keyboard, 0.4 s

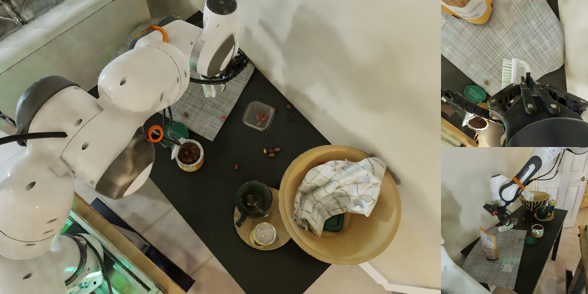R 1 1022 546, -1 100 0, 95 1 32, 15. Camera 1104, 0 95 30, 100 0 0

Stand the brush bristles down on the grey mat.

> a10 r5 w5 i9 q12 l2 x15
